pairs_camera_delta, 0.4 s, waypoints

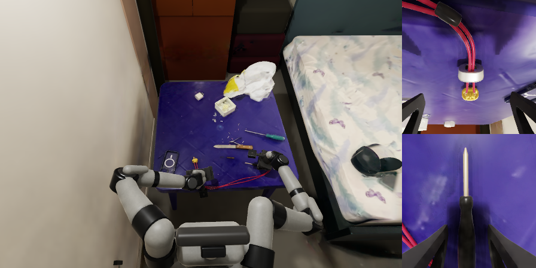R 332 177 1302, -25 45 85, 26 -82 51, 42. L -11 212 1221, -9 6 99, -98 17 -10, 89. Camera 1211, 1 -53 -85

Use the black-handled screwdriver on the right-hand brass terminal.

R: position x=+0 y=+0 z=+0 rotation rx=+0.0 ry=+0.0 rz=-0.1 grip=-42 | L: position x=+0 y=+0 z=+0
